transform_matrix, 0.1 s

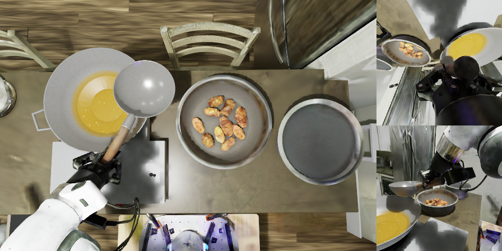R 439 215 346, 56 -21 -80, 35 94 -1, 31. Camera 454 -13 1011, 10 1 -99, -1 -100 -1
matrix: -0.756 0.345 0.556 0.439 0.274 0.938 -0.211 0.215 -0.594 -0.007 -0.804 0.346; gripper: 0.031

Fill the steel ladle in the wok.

matrix: -0.686 0.455 0.568 0.442 0.353 0.891 -0.287 0.169 -0.636 0.004 -0.771 0.366; gripper: 0.000
